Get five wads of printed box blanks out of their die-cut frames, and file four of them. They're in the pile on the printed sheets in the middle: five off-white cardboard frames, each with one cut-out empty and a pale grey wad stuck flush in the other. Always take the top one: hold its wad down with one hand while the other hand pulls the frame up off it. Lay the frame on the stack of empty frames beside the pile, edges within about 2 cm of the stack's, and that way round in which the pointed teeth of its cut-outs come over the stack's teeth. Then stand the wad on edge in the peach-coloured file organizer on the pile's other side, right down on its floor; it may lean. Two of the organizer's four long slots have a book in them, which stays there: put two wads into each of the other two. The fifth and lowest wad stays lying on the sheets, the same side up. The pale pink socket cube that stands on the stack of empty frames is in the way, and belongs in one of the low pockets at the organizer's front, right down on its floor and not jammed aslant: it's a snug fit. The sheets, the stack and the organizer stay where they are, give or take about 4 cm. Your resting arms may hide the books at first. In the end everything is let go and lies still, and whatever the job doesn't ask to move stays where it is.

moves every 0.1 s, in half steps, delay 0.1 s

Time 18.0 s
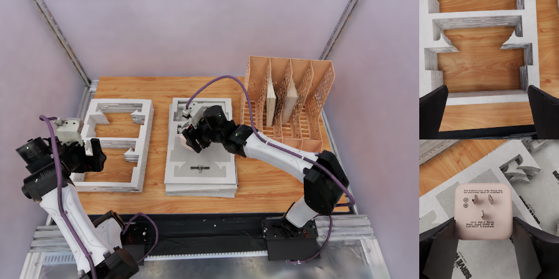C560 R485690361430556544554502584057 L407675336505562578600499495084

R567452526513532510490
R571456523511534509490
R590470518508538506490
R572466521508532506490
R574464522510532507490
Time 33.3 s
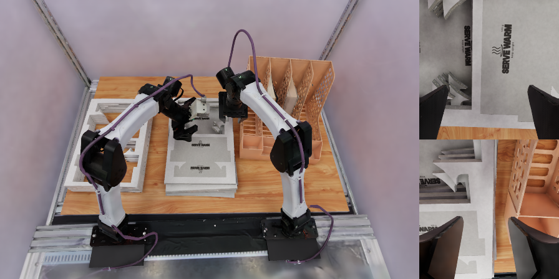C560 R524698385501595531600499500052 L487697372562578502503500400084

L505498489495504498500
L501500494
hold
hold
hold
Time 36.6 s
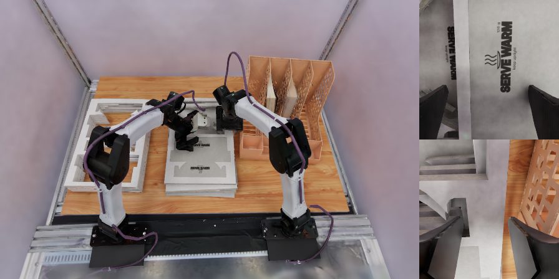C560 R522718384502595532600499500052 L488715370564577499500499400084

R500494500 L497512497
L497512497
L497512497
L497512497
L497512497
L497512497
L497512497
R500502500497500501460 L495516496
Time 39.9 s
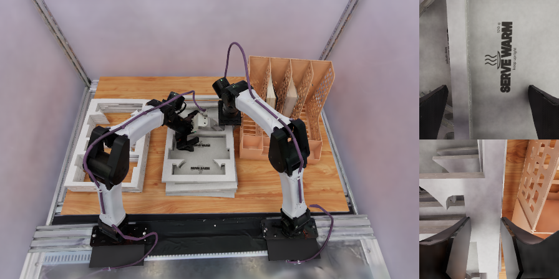C560 R522709384501596529600499500034 L489714370564577499500499400084

R503498503 L496500500
L496500500
hold
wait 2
R500498500 L498478505
R502498501 L497462507
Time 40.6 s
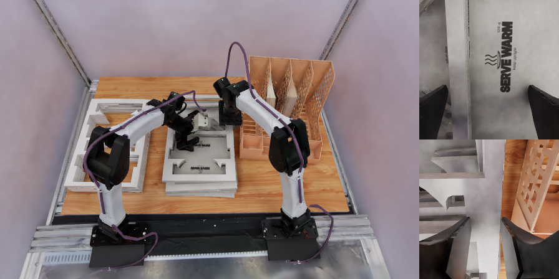C560 R522709384501596528600499500034 L488714370563577499500499400084

R502498501504500502490 L500452509
R504498502 L508462517
R504498502 L512476523501502494500
R504498500 L512490527501504494500
R505500498 L513502525499504493500
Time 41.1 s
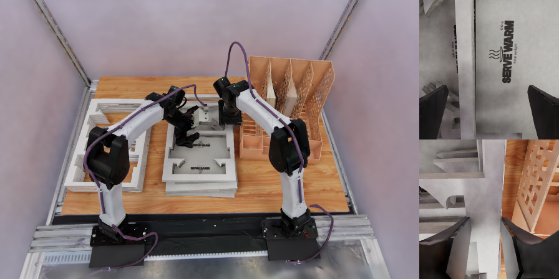C560 R522709384501596529600499500034 L488709371561579499501499400084

R506500496 L510502526501504494500
R506500496 L509498528501502492500
R507498494 L509492528504502491500
R503490497 L508494526505502489488
R502486501 L507498518504504491488
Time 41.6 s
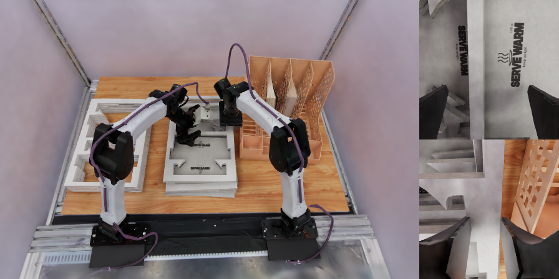C560 R523711384501596528600499500034 L488711374560580497501496400083

R500486500 L508498517504504491469
R500490500 L511496516505504489477
L511494516505504489483
R500504500 L511492516507504490500
R501506498 L511492516507504490500
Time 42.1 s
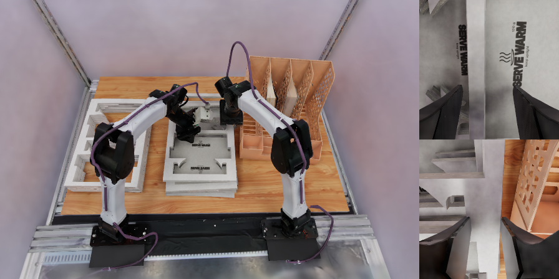C560 R523708384500595531600500500034 L488711374560580497501496400051

R500506500 L511492516505504489500
R500506500 L509492515505502489500
R500506500 L510492513504502491460
R500506500 L513492510504502491460
R500506500 L512494503502502495460
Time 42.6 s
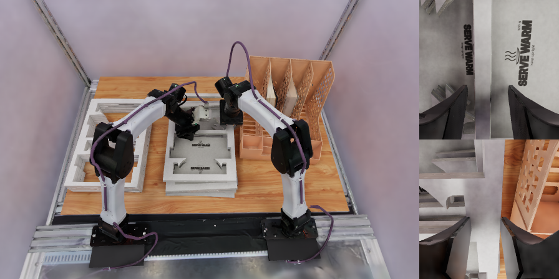C560 R523708384500595531600500500034 L488711376561579499501498400027

R500506500 L510494498500502496487
R500506500 L510496498500502496489
R500506500 L508496497499500497489
R498506499 L508496497499500497489
R498506499 L507496499
R498506499 L507496499
R498506499 L504496500
R500506500 L504496500
R500504500 L504496502
R499504502 L504496502
R500504500 L504496502
R499504502 L502496501
R499504502 L503496499
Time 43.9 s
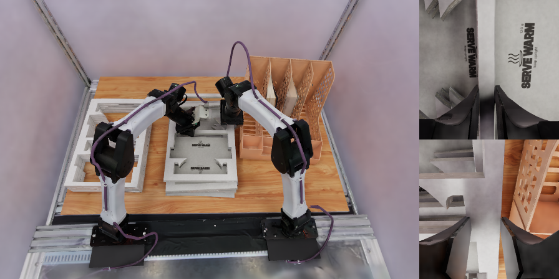C560 R523708384500595530600500500034 L489711377562578499500498400013

R500504500 L503496499
R500504500 L503496499
R500504500 L500496500
R500504500 L500496500
R499504502 L500496500
R500504500500500500519 L501496498
R500504500500500500519 L503496499
R500504500500500500518 L503496499
R505504498 L497498501
R508504497 L495500502
R509504495 L495500502
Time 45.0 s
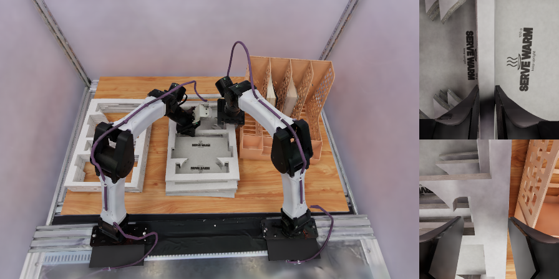C560 R522709385498595531600502499051 L489711376563577498501497400012

R508502497 L496500500
R509472495 L495500502
R509442495 L495500502
R506430496 L495500502
R509404495503498499500 L496462500502498501490
R518396484503498499500 L496424498502496501490
R526394476 L493412497501486503490
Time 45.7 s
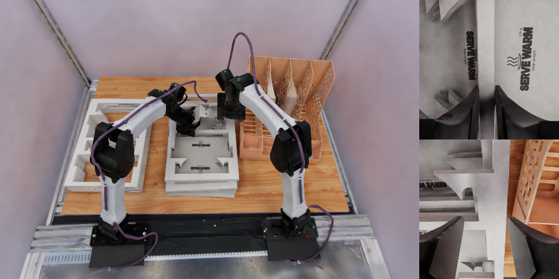C560 R522699386497595532600503499051 L489710377563577498500497400012

R525390474501498498500 L490414493501480503490
R525408474 L485440485497476503490
R522446470499488497500 L472458479496464505490
R522482466495478496500 L462468481496454505490
R515500465495470496500 L452480481498444505490
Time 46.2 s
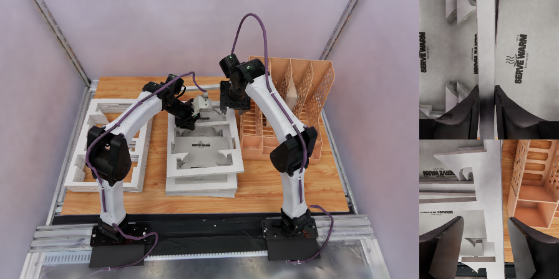C560 R523683383496594535600504501051 L489699377564577505509498400012

R510486467502464501500 L448482490500438504490
R503464473512462508500 L447484501504434502490
R500454476517460512500 L447484507506432501490
R497454477517458512500 L443486510508430501490
R496460481515458511500 L437486514508428501490
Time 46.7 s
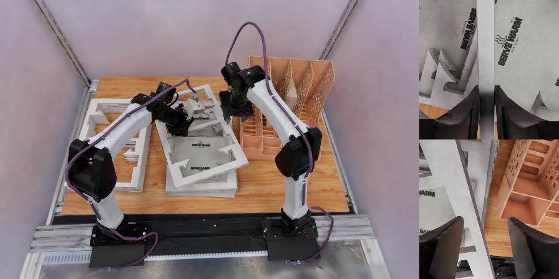C560 R525687377492595529598502520051 L481698370558579519537495407012

R493468482513456510500 L435486517510426502490
R492474479511456509500 L434488521511426500490
R493474477513456510505 L435488524511426500490
R494470475513458510505 L435488524511424500490
R494466475514458513505 L436488526513424501490
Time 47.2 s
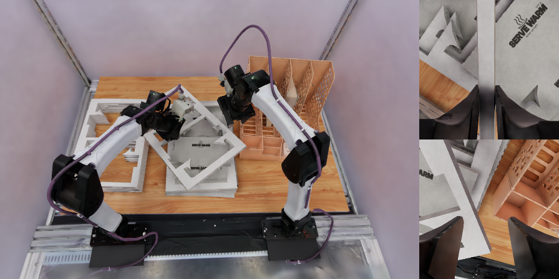C560 R525687374484595528591503541054 L472698367547580537566495425012

R491464476514456513500 L438488525513424501490
R491468476512456512500 L438488527513424501490
R491472476512456512500 L439488528514422502490
R492474474512456512500 L439488528514422502490
R492474473512456512500 L439488528514422502490
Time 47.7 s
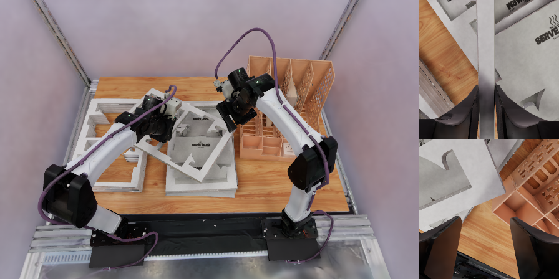C560 R525686370475593525579505561056 L463698367530582549588497453012

R492472474512456512500 L440486526516422503490
R490470474512456512500 L441486524515424505490
R490474474512456512500 L438490521515422506490
R491474472510456511500 L438490516513422506490
R491476470510456511505 L437492514512422508490
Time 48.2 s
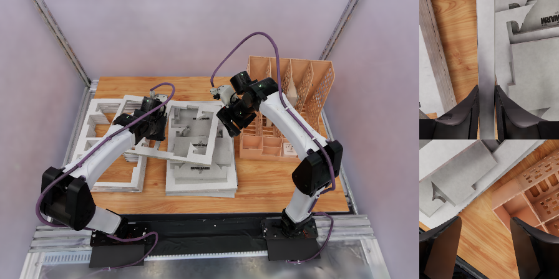C560 R524686366467592520563505577056 L456698369510581557599497487012

R491474470510456511505 L437490514512422508490
R493476466510456511505 L436490515513422510490
R494476464510456513500 L437488518513422510490
R493476462508454512500 L438486521512422512490
R493476462508454512500 L436488520512422512490
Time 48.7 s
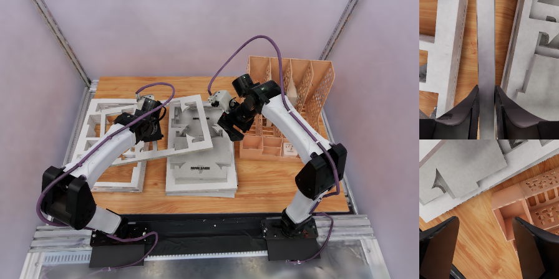C560 R524685362461591515544504590062 L449698368489582556597497523012

R493478462506454511500 L433490518511422514490
R495480458504456511500 L428492514512422516490
R495480456504456511500 L424492512512422518490
R496480455504456511500 L418492512511422520490
R497480453504456511500 L410490510510422522490
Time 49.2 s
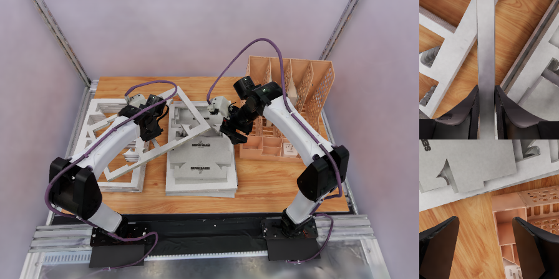C560 R523685359456590508522502597062 L445699368472583548584497554012

R497480453504454511500 L403490512509422524490
R494498460502466510500 L396492508508422526490
R491516465500476509500 L393494505508424527490
R489530471500484509500 L381496502505426528490
R482530481502490510500 L375496501504428530490
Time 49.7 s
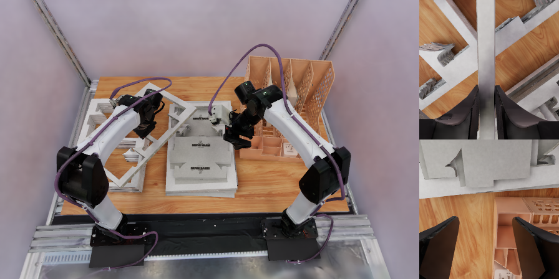C560 R524687355455589501506502600062 L437699370459584534561497580012

R478512490505492513500 L391492500504444530490
R476504494507492514500 L396492498503454532490
R478500495507494514500 L406492495501462531490
R480504491505494513500 L408490496500466530490
R482502487506494511500 L409492499500468530490
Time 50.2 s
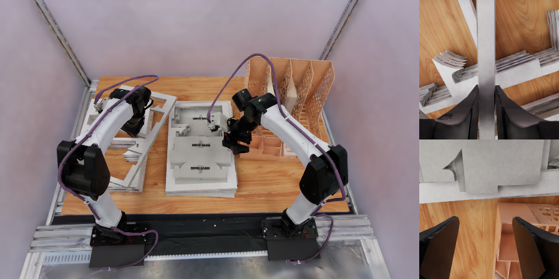C560 R524696354456590498503503600062 L425700371451585520533497594012

R483492490506494511500 L421492496499474532490
R483490490506496511500 L431490493499480532490
R484490491506496511500 L435490493497482531490
R485496489504496511500 L433488494497482531490
R486498487502496510500 L430488495497482531490
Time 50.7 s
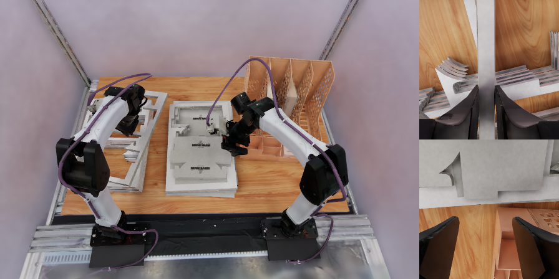C560 R523700354455589499502502600062 L421701371449585515523497597012

R485496489502496510500 L429490492497482531490
R485496489502496510500 L432490490497484531490
R485492489502496510500 L439490490497486531490
R485488489502496510500 L443490490497488531490
R488484488502498510500 L445488491494490532490
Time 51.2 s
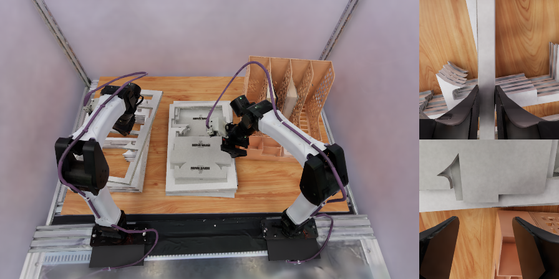C560 R522702354455589499502502600062 L418701372449585513519497598012

R488484488502498510500 L446490489494490532490
R489484486500498509500 L446488489494492532490
R490482489500498509500 L448490490495492531490
R491484491501498507500 L453486492499494528490
R495490496 L462486496500496524490
